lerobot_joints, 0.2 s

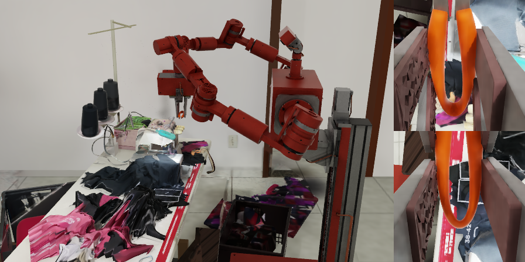R joints 24 91 -18 -47 147 73 -54, 431 -15 350, -6 56 -83, 99 11 0, 22. L joints -23 108 -22 -27 83 -103 33, 427 18 351, 2 -25 -97, 100 8 0, 22. Camera 124 1705 904, 13 -93 -34, -99 -14 0
{"right_j1.pos": 24.3, "right_j2.pos": 90.6, "right_j3.pos": -18.0, "right_j4.pos": -47.4, "right_j5.pos": 147.0, "right_j6.pos": 72.7, "right_j7.pos": -54.4, "right_grip.pos": 23, "left_j1.pos": -22.9, "left_j2.pos": 108.4, "left_j3.pos": -21.6, "left_j4.pos": -26.6, "left_j5.pos": 83.0, "left_j6.pos": -103.5, "left_j7.pos": 33.5, "left_grip.pos": 24}

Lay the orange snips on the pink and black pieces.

{"right_j1.pos": 24.3, "right_j2.pos": 90.6, "right_j3.pos": -18.0, "right_j4.pos": -47.4, "right_j5.pos": 147.0, "right_j6.pos": 72.7, "right_j7.pos": -54.4, "right_grip.pos": 15, "left_j1.pos": -22.7, "left_j2.pos": 107.8, "left_j3.pos": -21.6, "left_j4.pos": -27.0, "left_j5.pos": 83.3, "left_j6.pos": -103.2, "left_j7.pos": 33.0, "left_grip.pos": 17}
